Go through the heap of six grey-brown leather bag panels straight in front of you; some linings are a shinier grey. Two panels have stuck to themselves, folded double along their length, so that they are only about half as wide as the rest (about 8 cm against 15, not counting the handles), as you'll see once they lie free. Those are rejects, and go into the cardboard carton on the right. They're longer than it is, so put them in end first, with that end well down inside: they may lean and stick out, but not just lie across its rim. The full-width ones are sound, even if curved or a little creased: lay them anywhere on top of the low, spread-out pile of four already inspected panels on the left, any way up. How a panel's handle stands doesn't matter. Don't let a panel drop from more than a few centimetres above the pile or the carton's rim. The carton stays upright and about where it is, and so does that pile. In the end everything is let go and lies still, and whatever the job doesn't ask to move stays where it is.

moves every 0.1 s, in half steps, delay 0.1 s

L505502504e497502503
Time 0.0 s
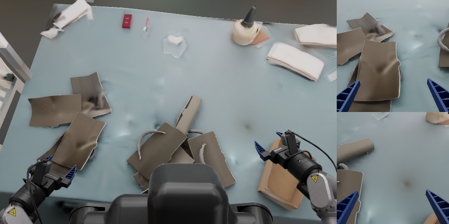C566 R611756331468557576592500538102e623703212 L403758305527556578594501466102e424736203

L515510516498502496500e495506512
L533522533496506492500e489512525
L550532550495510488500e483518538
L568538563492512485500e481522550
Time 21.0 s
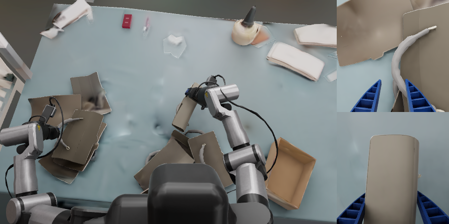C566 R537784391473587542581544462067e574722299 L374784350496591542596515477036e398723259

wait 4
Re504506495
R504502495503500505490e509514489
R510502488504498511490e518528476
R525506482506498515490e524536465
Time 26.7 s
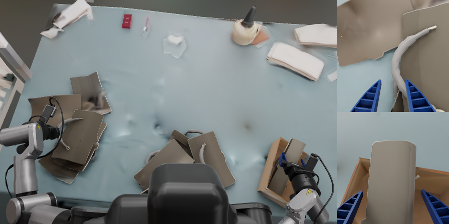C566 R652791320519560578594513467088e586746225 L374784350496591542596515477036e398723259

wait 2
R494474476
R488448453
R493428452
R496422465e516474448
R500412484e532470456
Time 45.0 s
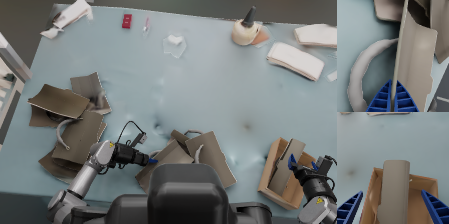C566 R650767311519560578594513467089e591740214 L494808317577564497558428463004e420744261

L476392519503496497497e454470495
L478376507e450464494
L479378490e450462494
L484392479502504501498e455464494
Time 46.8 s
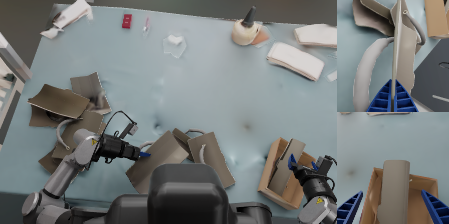C566 R650767311519560578594513467089e591740214 L488773315577564499559428463003e405733259

L452496572502474491498e498500496
L422494604503462487498e498502490
L389494621504450485498e499504486
L356492630507440482498e499504483
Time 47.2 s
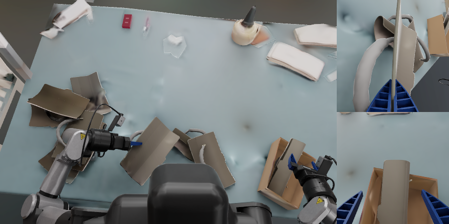C566 R650767311519560578594513467089e591740214 L476772331579559515561425474003e405733258

L324494624508434481498e497504479
L296500608508430481498e497504479
L278504582508428481498e498504477
L270510552507428482498e498504477
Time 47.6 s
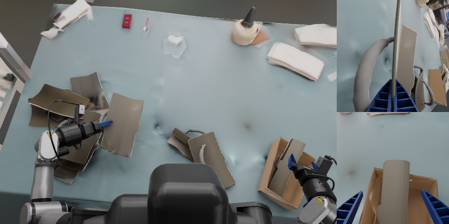C566 R650767311519560578594513467089e591740214 L439771354570547554557418497003e404733254

L276514523507432485498e498502477
L297518498506440487498e498502480
L331520483505450488498e500502484
L375518478502460491498e500502487
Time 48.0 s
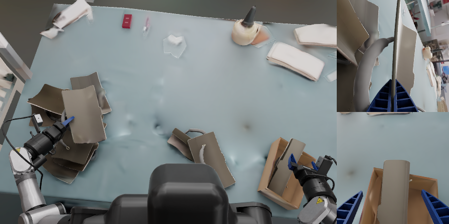C566 R650767311519560578594513467089e591740214 L396773358543538582545412516003e404733250

L426514482501476496498e501502490
L471506491501490498498e501502496
L493502499
hold
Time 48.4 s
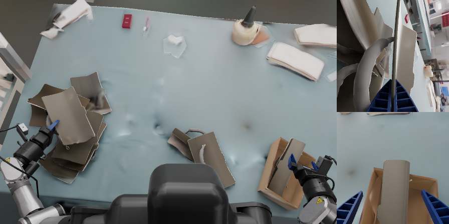C566 R650767311519560578594513467089e591740214 L383775355532536588540411522003e404734248

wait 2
L499516502e502500513
L496546502e507502532
L503570500e511502549
L510560501e512502544
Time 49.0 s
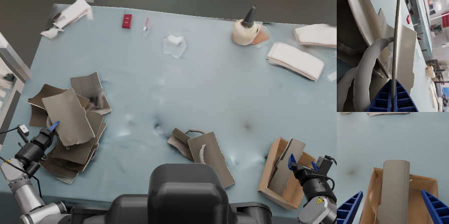C566 R650767311519560578594513467089e591740214 L381781355531536588541411521003e404734251

L509528502e506500524
L504506501
hold
hold
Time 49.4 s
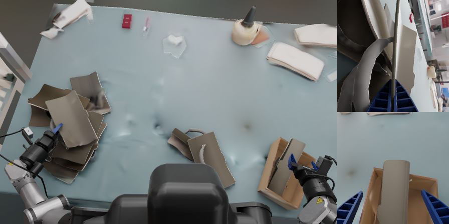C566 R650767311519560578594513467089e591740214 L382786356531535588540411522003e406734256

hold
hold
L503502500498502499530
L502502501498502499530
L499500502500500500522
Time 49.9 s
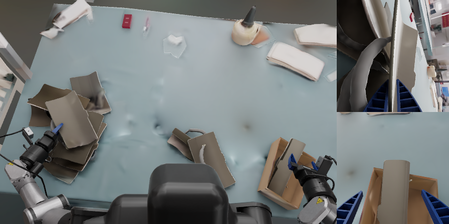C566 R650767311519560578594513467089e591740214 L383787356532536588540411522019e406734256

L500498500500500500505
hold
hold
hold
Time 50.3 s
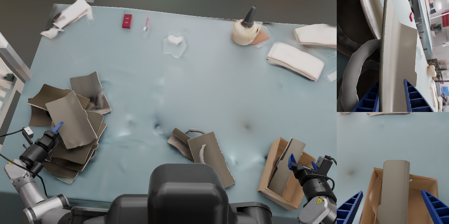C566 R650767311519560578594513467089e591740214 L383786356532536588540411522032e405734256

hold
hold
L496494492
L493486481
L489482475
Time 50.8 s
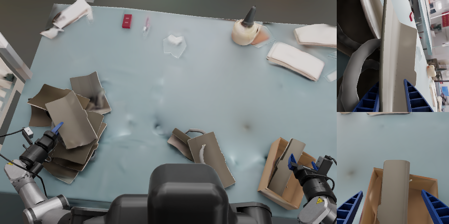C566 R650767311519560578594513467089e591740214 L383786355532536588539411522032e405734255

L488482474
L489482475
L489482475
L490488484
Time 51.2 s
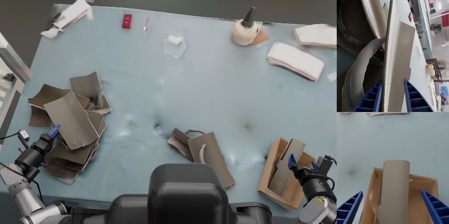C566 R650767311519560578594513467089e591740214 L381782350532536588539411522032e404734249

L493482489
L495474493
L494470492
L494470492
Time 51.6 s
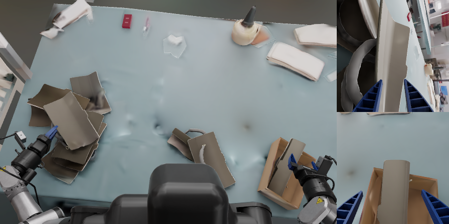C566 R650767311519560578594513467089e591740214 L380778348533536588539411522032e403734245

L494470492
L492470494
L495482496
L497492497
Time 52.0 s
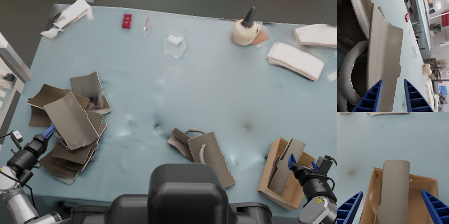C566 R650767311519560578594513467089e591740214 L380773347532536588539411522032e402733241

hold
hold
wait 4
L509502505e502502501
L535508517497506497500e505506510
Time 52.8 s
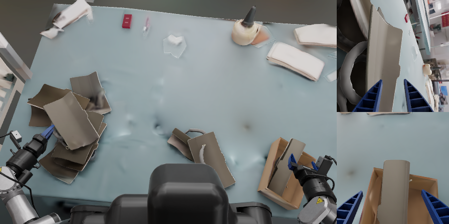C566 R650767311519560578594513467089e591740214 L379772347532536588540411522032e402733241

L578522529494516492500e511510525
L620526544490524487500e515514539
L655528552487530484500e521518549
L686524556486536486500e527518557
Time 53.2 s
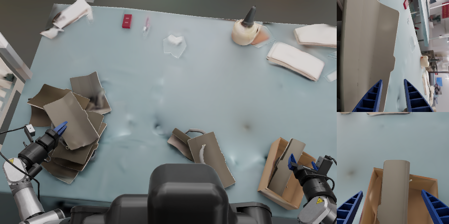C566 R650767311519560578594513467089e591740214 L396776353544538582536409523032e405735246

L716518552485542487500e532518564
L740512541484548491500e539516572
L753504526484550494500e543512579
L759496507483554499500e548506583
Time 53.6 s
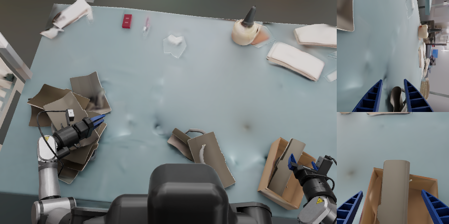C566 R650767311519560578594513467089e591740214 L439780362568542561535409524032e411738259

L759490486483556504500e553498586
L750484465487556512500e557492585
L734484444490554518500e559486582
L711486427493552523500e560480577
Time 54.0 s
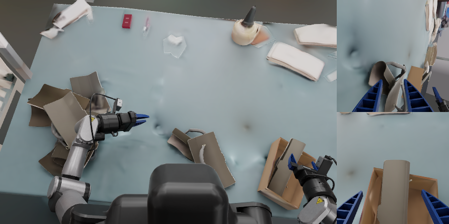C566 R650767311519560578594513467089e591740214 L490778359582551527547414520032e422737276

L685492415498550530500e561474573
L657496410503546531500e562468566
L627502411507540532500e560466559
L600510417511536533500e557464551
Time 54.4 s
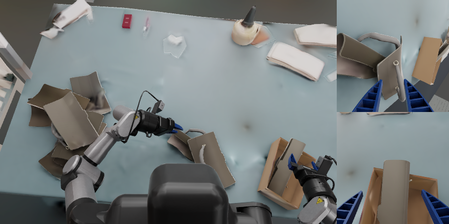C566 R650767311519560578594513467089e591740214 L525777342575567501567425504032e434732290

L576514423513532532500e553464545
L556516434514528530500e547466537
L538516446514522527500e541470529
L525514458513516522500e533474523
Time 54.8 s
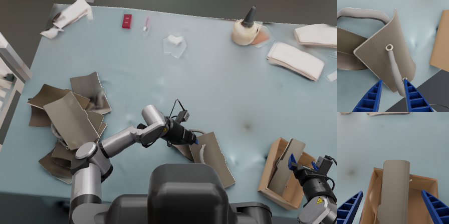C566 R650767311519560578594513467089e591740214 L539779328558581494580442484032e443726298

L513512472510512516500e521480515
L507508485506508508500e513488509
L502504494502504504500e507496504
hold
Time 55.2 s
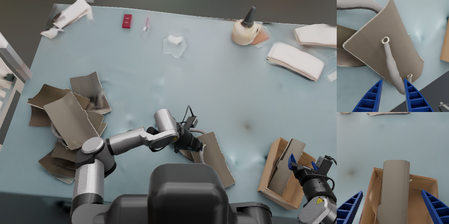C566 R650767311519560578594513467089e591740214 L542781323550586494583450476032e448722301

hold
hold
hold
L514522493e512510495
L538562477e534528484
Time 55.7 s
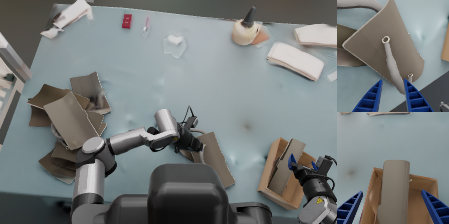C566 R650767311519560578594513467089e591740214 L542782323550587495583450476032e449723301

L544576467e538532480
L524546475e520518488
L505512494
hold
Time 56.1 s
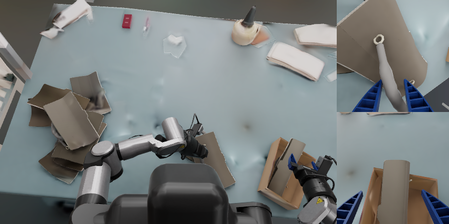C566 R650767311519560578594513467089e591740214 L548792319550587494583450475032e454726298

hold
hold
L500502500501500498468
L500502500500500500468
L497502500500500500481
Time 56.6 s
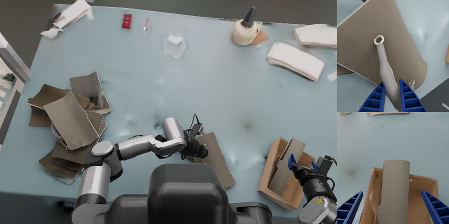C566 R650767311519560578594513467089e591740214 L549792319550586494583450475018e454727298

L497502500502500501485
L497500500502500501485
L497502500500500500485
hold
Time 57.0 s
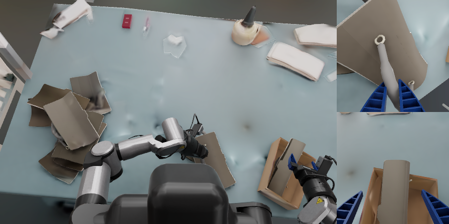C566 R650767311519560578594513467089e591740214 L549792319550586495583450475016e454727298

hold
hold
hold
L488460511e488482511
L462370526497498500490e462444533
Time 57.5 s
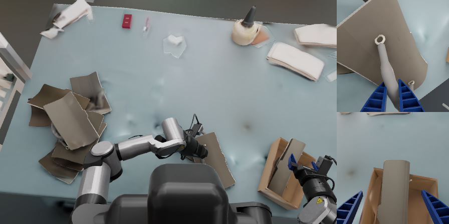C566 R650767311519560578594513467089e591740214 L548791319550587494583451475016e453725299

L444292532e443410546
L452316522505502497488e449418535
L478408507507504498490e474460515
L497476500504502498490
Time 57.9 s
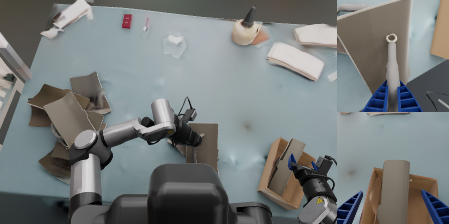C566 R650767311519560578594513467089e591740214 L538761323549587494584451476011e445713305

L504496498501500498490
L506496500
L506494500
L506494500
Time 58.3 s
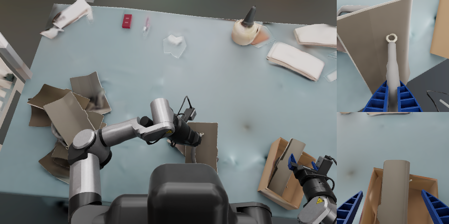C566 R650767311519560578594513467089e591740214 L537760323549587495584451475011e444712305

L506496500
L504498498
hold
hold
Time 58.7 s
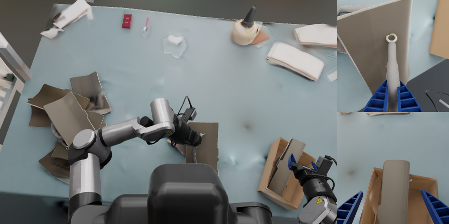C566 R650767311519560578594513467089e591740214 L538759323549587495583451475011e444712305

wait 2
L496498505498498499490e496502499
L486498517494494495490e485510493
L469502534488486490490e470520485
L446506551483478486490e453530476
L423508566480470480490e440536465
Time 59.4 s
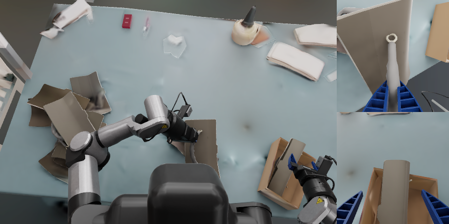C566 R650767311519560578594513467089e591740214 L534759327555584493582445483011e440715303

L398514576477464478490e431540455
L371522582477458475490e424540444
L342530581478452473490e418538433
L310538575481448476490e415534420
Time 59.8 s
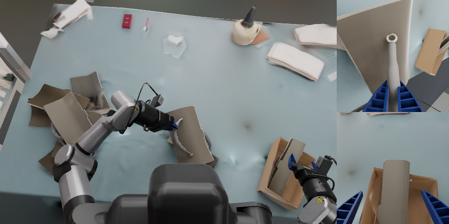C566 R650767311519560578594513467089e591740214 L513761343569572498572431511011e426722294

L284540563484446479490e416526413
L260540545490444481490e418516405
L244536524496442486490e421506399
L239528502499442492490e426496398
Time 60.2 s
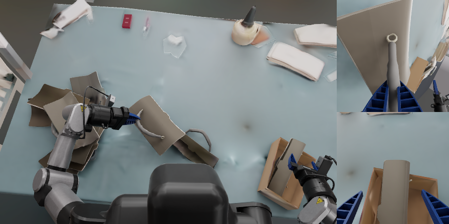C566 R650767311519560578594513467089e591740214 L469768355576561520551424540011e410727277

L243516481503446497490e435484403
L252502465507450501490e446474409
L269488454509456505490e454470419
L296478447509462508490e463466429
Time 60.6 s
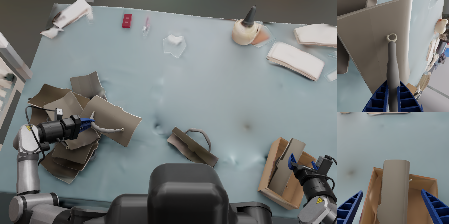C566 R650767311519560578594513467089e591740214 L419770351565558549532421552011e398724258

L330472447508468509490e470466440
L364470453508474509490e478470452
L402474464506482508490e484476466
L443482478503490505490e490484481
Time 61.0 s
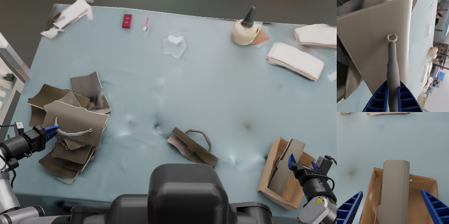C566 R650767311519560578594513467089e591740214 L387765342549558564526419553011e392718247

L477492491e495492493
L494496498
hold
hold
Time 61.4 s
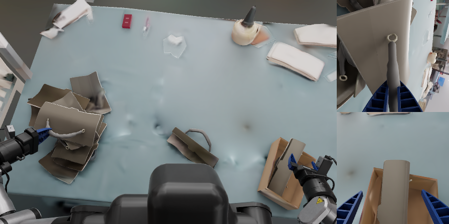C566 R650767311519560578594513467089e591740214 L382763340546558567526419553011e392717246

hold
L497526500e505510510
L497580500e518530528
L507600498e523536532
L511560496e513520519
L505520497
